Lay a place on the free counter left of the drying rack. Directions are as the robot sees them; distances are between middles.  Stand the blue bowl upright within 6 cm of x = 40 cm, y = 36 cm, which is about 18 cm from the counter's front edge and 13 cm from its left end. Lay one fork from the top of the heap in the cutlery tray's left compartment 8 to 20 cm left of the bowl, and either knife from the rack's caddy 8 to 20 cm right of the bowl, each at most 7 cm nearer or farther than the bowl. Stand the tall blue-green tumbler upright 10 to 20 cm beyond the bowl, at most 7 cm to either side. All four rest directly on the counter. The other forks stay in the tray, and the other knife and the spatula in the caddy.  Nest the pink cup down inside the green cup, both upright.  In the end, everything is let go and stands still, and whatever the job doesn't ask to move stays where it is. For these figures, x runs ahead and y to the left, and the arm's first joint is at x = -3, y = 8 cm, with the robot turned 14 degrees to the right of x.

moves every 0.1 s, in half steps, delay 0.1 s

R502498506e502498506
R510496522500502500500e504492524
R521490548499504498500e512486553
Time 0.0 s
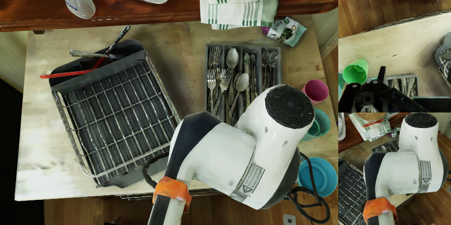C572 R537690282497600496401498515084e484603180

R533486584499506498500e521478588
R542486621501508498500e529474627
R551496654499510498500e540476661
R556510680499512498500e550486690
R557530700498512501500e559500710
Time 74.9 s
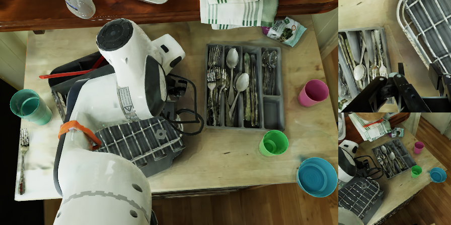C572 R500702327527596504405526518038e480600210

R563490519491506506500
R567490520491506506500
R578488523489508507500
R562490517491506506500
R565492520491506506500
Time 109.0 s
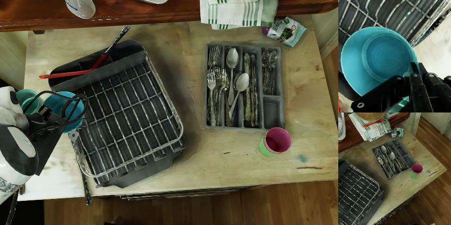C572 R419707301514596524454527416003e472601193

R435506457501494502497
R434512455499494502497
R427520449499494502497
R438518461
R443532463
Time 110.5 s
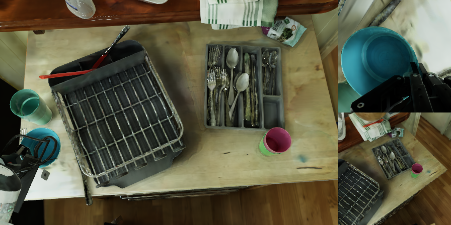C572 R400732283514596524460528413003e469601210

R485560504500502506497
R482552503500502508497
R482542503500502508497
R481526505500502508497
R482520509500502506497
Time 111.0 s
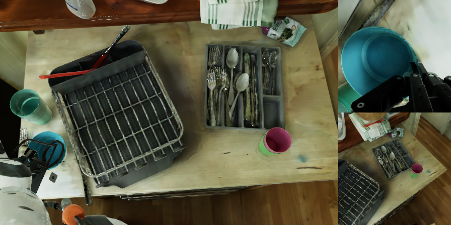C572 R400742282514596524460528413003e470603223

R482516511502502506497
R482516511503502505497
R482518509
R481520507
R481516505
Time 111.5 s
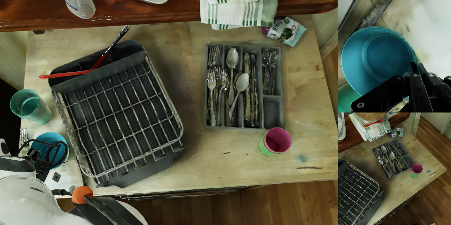C572 R400746283514596524460527413003e471605229

R481510505
R481506505
R481502507503500505527
R481500507503500505527
R485500506501500504525
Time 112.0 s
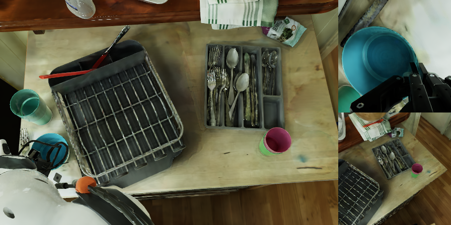C572 R400748283513596524459527413009e471606232

R490500503501500502516
R494500502501500502508
hold
hold
hold
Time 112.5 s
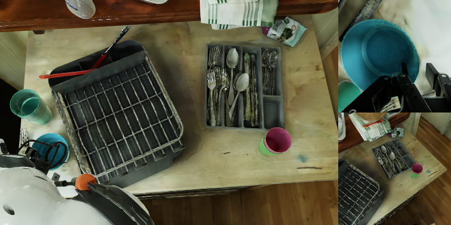C572 R398747283511596524459527413030e471606232

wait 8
R502456491
R500414484
R503414487
R527392499509498494500
R540420502510496491500
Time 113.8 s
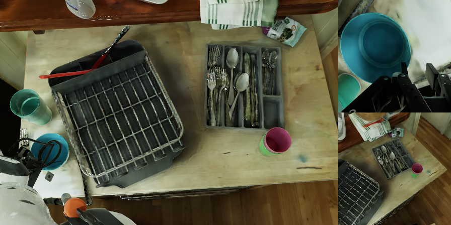C572 R394739281508598520457521412030e470603223

R555402504510498491500
R563384502508498492500
R568362499506498492500
R553390496506498492500
R538430488504498493500
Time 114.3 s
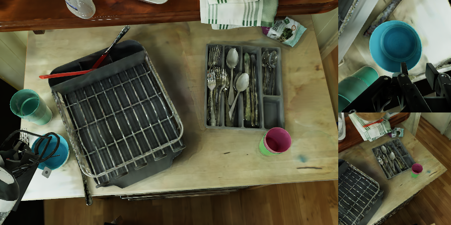C572 R400721283509597523457525413030e470601197

R526472483500498494500
R520498480495498495500
R518506483493498496500
R515506486493498496500
R512502489493498498500
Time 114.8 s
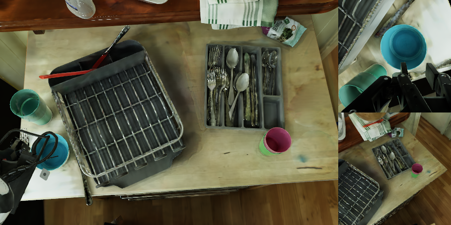C572 R403714283511596526458528414030e472602187

R506500492
R503498495
R501496498
hold
hold
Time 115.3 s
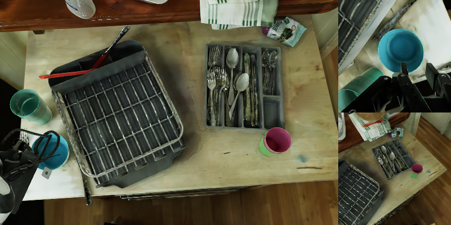C572 R404715282511597524459526413030e472602187

hold
hold
hold
hold
hold
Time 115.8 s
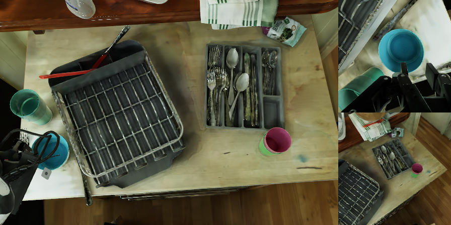C572 R405714282511596524459526413030e472602186

hold
hold
hold
hold
hold
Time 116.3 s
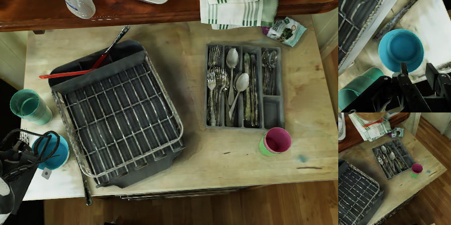C572 R405714282511596524459526413030e472602186

hold
hold
hold
hold
hold
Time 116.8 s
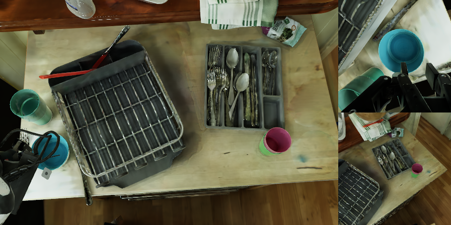C572 R405714282511596524459526413030e472602186

done
